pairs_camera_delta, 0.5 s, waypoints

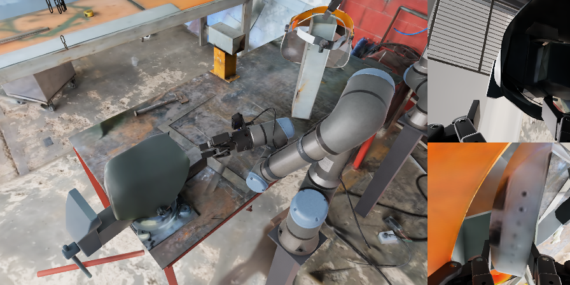R 467 -527 1249, -43 68 60, -32 51 -80, 38. L -40 32 1021, -96 27 -7, 5 42 91, 68. Camera 1085, -2 -69 -72

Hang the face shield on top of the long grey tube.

R: position x=+0 y=-1 z=-1 grip=+25 | L: position x=+0 y=+0 z=+0 grip=-1
